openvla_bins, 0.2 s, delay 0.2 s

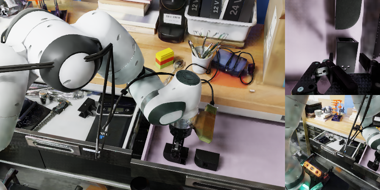R 122 190 1159, 0 70 71, -27 69 -68, 59. Camera 1197, 0 -70 -71

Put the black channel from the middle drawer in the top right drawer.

127 110 110 128 128 130 186
